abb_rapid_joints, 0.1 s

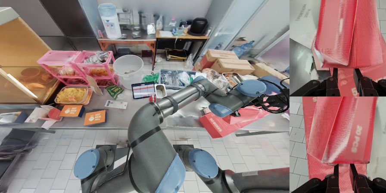R joints -140 -116 -71 -108 103 -155, 301 -782 235, -9 46 -88, 98 19 0, 19. L joints -150 -138 -47 -59 78 23, 286 -578 230, 3 -47 -88, -100 -6 0, 26. Camera 76 1 768, 52 0 -86, 0 -100 0
T_ROB_R: MoveAbsJ [-140.2,-115.9,-71.1,-107.9,103.2,-155.1], vmax, fine, tool0;
T_ROB_R: g_MoveTo 18.7;
T_ROB_L: MoveAbsJ [-150.3,-138.5,-46.8,-58.9,78.2,22.6], vmax, fine, tool0;
T_ROB_L: g_MoveTo 26.2;

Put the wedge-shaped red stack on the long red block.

T_ROB_R: MoveAbsJ [-141.7,-117.9,-70.5,-107.5,102.6,-156.3], vmax, fine, tool0;
T_ROB_R: g_MoveTo 18.9;
T_ROB_L: MoveAbsJ [-151.6,-141.3,-44.2,-58.2,78.7,21.2], vmax, fine, tool0;
T_ROB_L: g_MoveTo 25.8;
